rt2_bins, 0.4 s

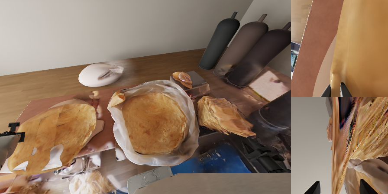R 159 -567 204, 94 -23 -25, -19 25 -95, 41. L 603 895 85, 38 62 -69, 22 -78 -59, 9. Base. Head -15 50. Camera 172 42 782, 62 -17 -77, -26 -97 0

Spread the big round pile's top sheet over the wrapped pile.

0 128 128 128 128 128 128 137 129 129 130 129 127 128 255 128 128 128 128 128
